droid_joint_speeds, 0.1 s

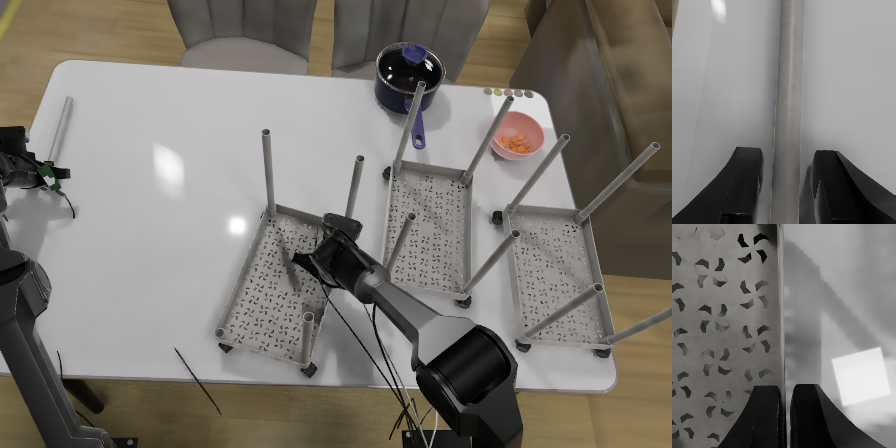R joints 37 115 -85 -15 51 64, 356 -51 61, 23 -5 -97, -23 -97 0, 2. L joints 29 162 -147 -16 57 28, 557 570 17, 54 5 -84, 8 -100 0, 22. Camera -3 -2 919, 48 -4 -88, 5 -100 8

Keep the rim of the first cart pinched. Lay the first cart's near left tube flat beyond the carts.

[0.00, 0.00, 0.00, 0.00, 0.00, 0.00, 1.00, 0.01, -0.21, 0.33, -0.06, -0.18, 0.05, 0.77]
